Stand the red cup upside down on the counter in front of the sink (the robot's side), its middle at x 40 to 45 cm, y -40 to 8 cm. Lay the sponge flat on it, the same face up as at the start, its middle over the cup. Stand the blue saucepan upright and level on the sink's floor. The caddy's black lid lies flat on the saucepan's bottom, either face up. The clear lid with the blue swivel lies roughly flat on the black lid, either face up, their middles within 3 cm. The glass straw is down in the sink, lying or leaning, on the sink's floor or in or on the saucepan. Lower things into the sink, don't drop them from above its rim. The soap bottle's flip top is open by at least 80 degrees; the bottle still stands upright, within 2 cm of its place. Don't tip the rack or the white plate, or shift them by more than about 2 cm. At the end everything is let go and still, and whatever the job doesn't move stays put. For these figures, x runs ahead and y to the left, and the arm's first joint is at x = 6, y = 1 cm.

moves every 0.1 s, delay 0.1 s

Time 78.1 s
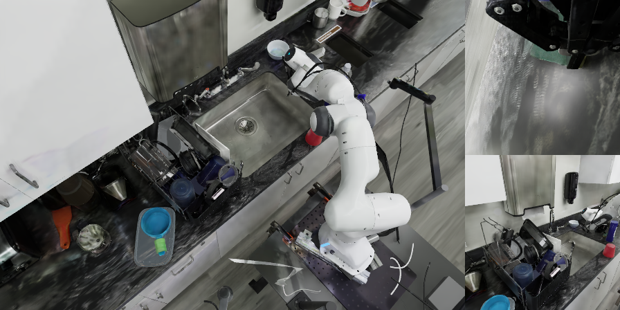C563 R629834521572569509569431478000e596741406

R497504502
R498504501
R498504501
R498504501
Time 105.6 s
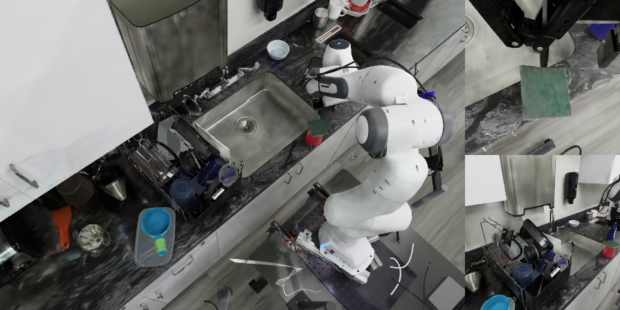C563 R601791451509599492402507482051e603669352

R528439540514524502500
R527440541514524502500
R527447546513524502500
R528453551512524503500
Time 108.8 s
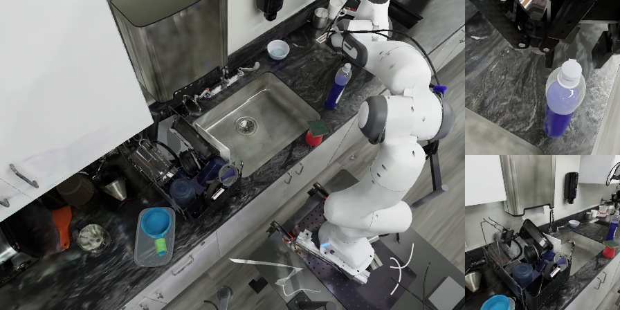C563 R622762491507598516408500540046e608673362

R500499497
R500499497
R500499497
R500499497
R500500497
R500501498
hold
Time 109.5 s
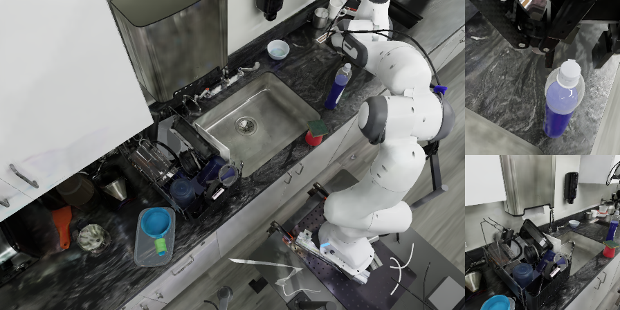C563 R622761490507598516408500540046e608673362

hold
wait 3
R502501502501496500500
R505501503501493500500
R506507504501492500500
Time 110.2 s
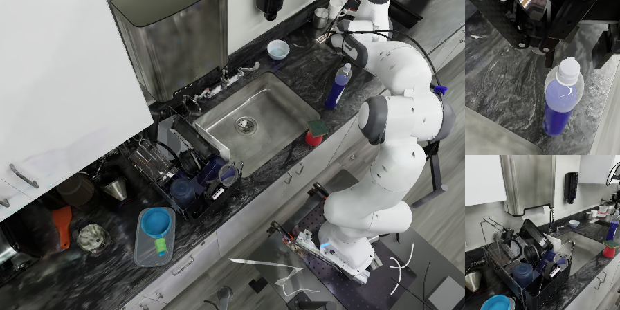C563 R622762490507598516408500539046e608673362

R507512505501492500500
R506516506501494500500
R505517507501495500500
R504517509501496500500
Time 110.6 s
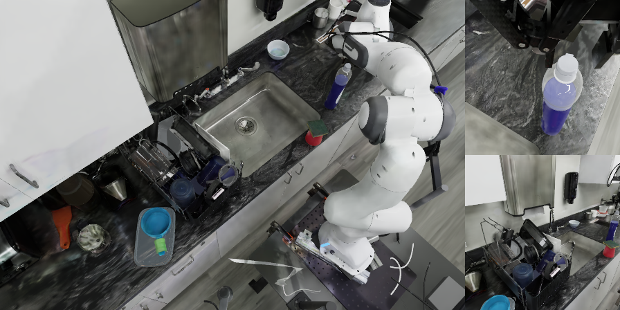C563 R623764489507599516407501536046e608673362

R504513510501496500500
R505512510502497500500
R505512510502497500500
R505513510501497500500
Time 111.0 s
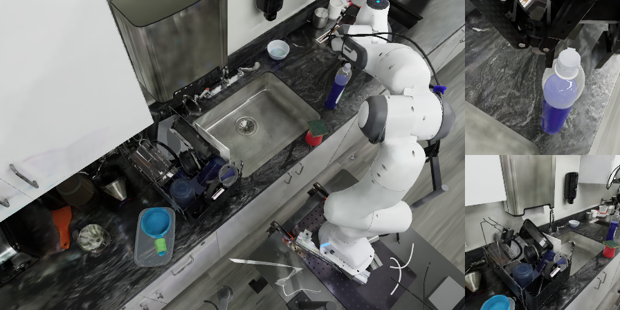C563 R623767489506598516406500535046e608674363

R504513510501497500500
R504511510501497500500
R504509510501497500500
R504506509501497500500
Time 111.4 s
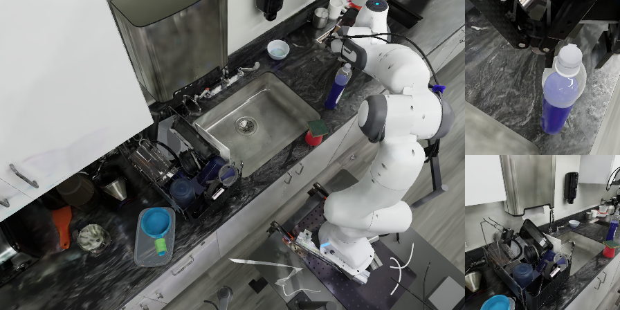C563 R623769490506599516406500535046e608674363

R504505509502497500500
R504504509502497500500
R504504509502497500500
R503504507
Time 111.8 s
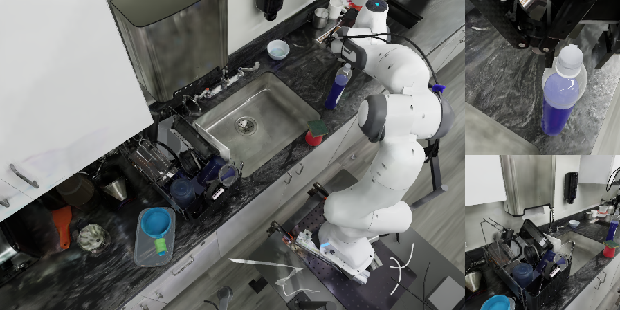C563 R623769490506598517406500535046e609674364

R502504505
R500502504
R498500503
R498498502
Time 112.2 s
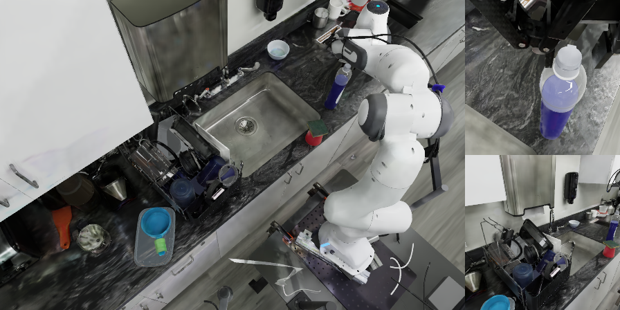C563 R624771491506598517406500533046e609675365

R498497502
R500498501
hold
hold
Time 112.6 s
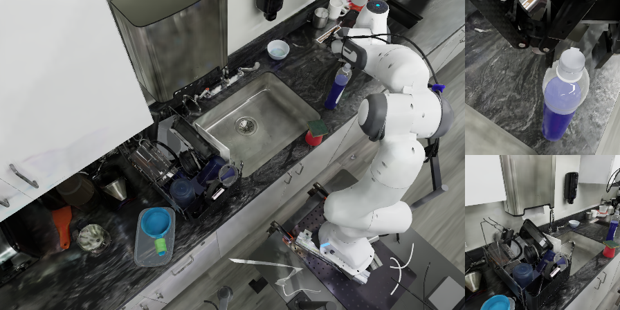C563 R624770492506598518405500533046e609675365

hold
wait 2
R499500499499500500460
R499500499499500500460
R499500499499500500460
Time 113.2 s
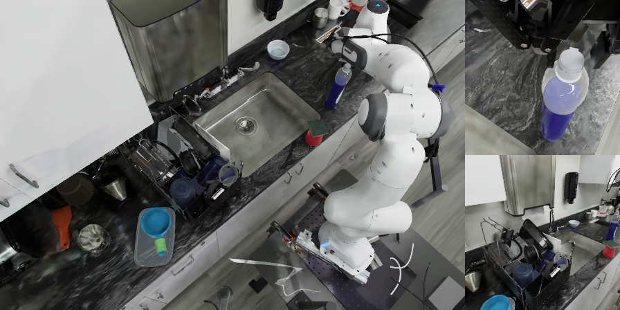C563 R624770492506598518406500533033e609675365

R500500499499500500467
R500500499499500500475
R500500499499500500475
R500500499500500500475
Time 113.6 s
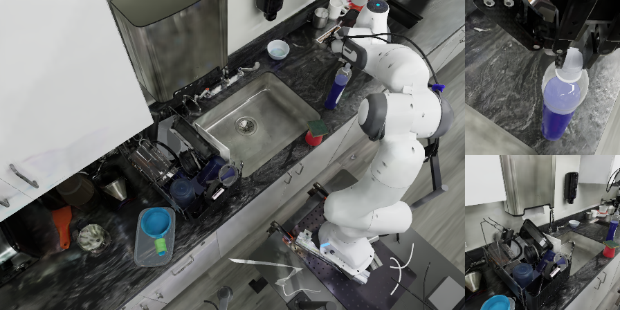C563 R624770492506598517406500533025e609675365

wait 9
R500499499
R500498498504500498490
R500498498507500495490
R500497497512500492490
R499497496514500490490
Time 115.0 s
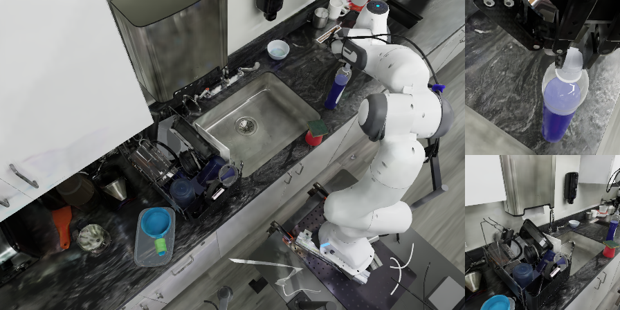C563 R624770493508597521405500532025e609674363

R498497495516501489490
R497497493516502489490
R497497493516502490490
R497497492516502490490
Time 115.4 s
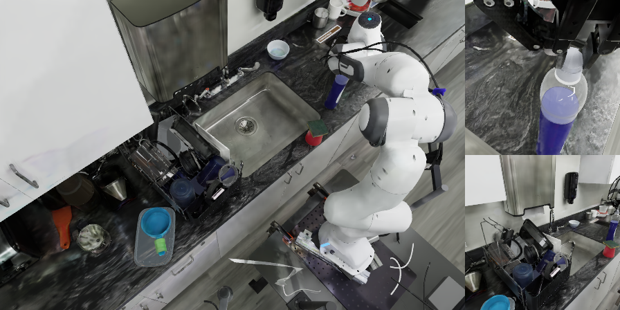C563 R624769493517592535405506532025e607671359

R498497493516502491490
R497497493515501492490
R497498493510501495490
R497498494506501498490
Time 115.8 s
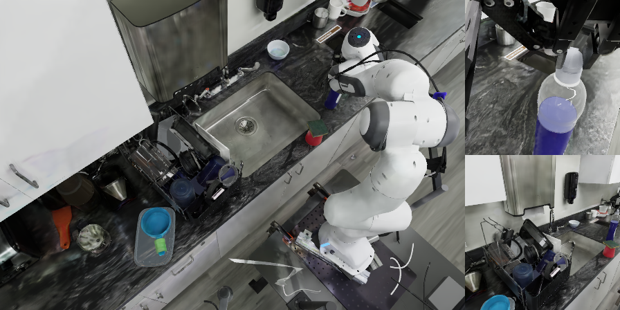C563 R624769492525585546406509533025e607670355

R498498495503501500490
R499498497
R499498497
R499498497
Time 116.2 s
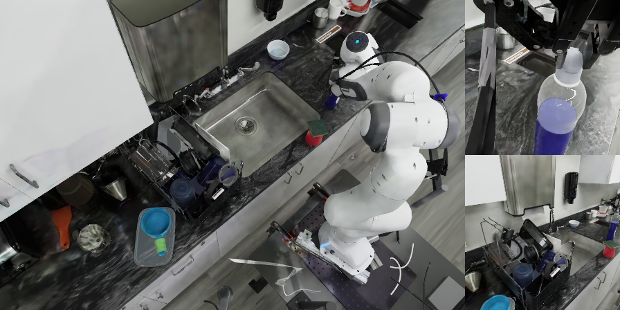C563 R624769492525584548406509533025e607669354

R499498498
R499498498
R499498499
R498498499
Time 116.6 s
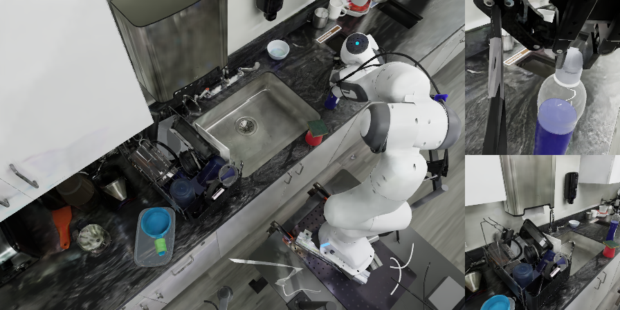C563 R624769491526583549406509534025e606669354

R498498500
R499498500
hold
hold
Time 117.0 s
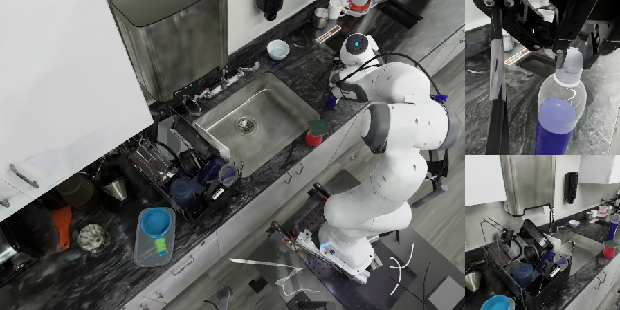C563 R623769491526583549406509534025e606669353

R500498501
R500498501
R500498501
R500498501
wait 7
R500498501501500500540
R500498501501500500540
R500498501501500500540
R501503500500500499532
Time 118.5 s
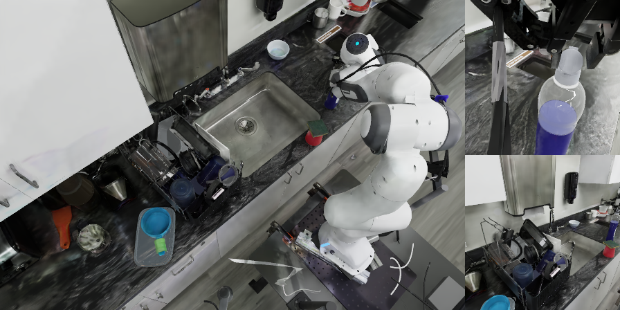C563 R623767491526582551406508534038e606669353

R501509499499500500523
R501511499498500500514
R500511499498500500505
R501509500
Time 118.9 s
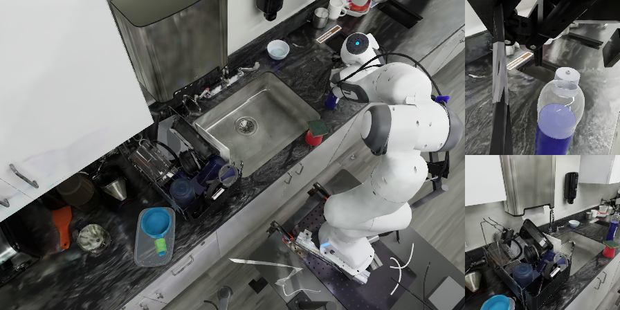C563 R623767491526582551406509534066e606669352

R501506501
R501503502
R501500502
R501498502
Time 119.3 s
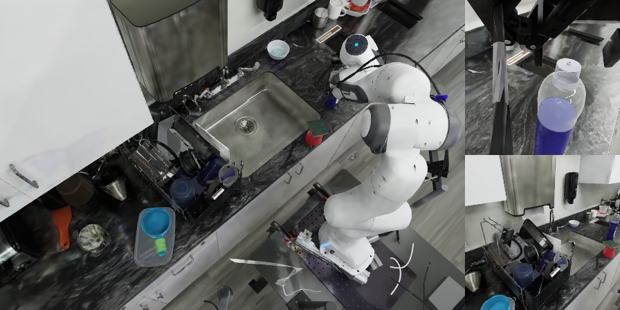C563 R623769491526583550406509534066e606669353

R501497502
R501497502
R500498502
hold
hold
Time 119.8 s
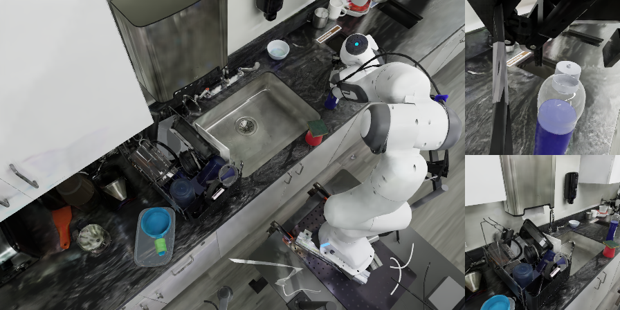C563 R623768491526583550406509534066e606669353

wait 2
R498485496
R496469492
R486463482498499500500
R475462472496497500500
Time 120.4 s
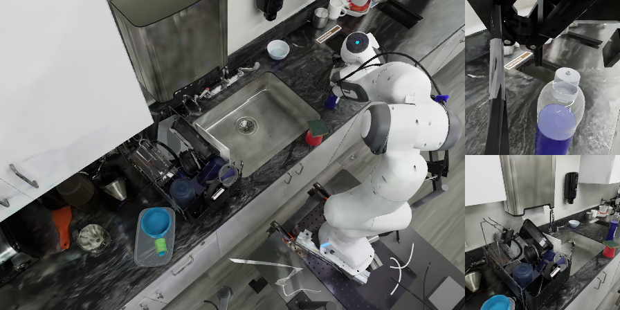C563 R623764492526582550407509535066e606668351

R467466465495495500500
R461479459493493500500
R460490455492493500500
R459497453491492500500
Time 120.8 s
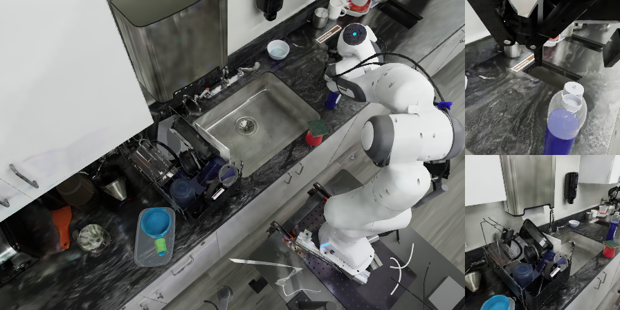C563 R615756486525584549406510531066e604666343

R468500460493493501500
R468500461493493501500
R467500460493493500500
R463500458492493500500
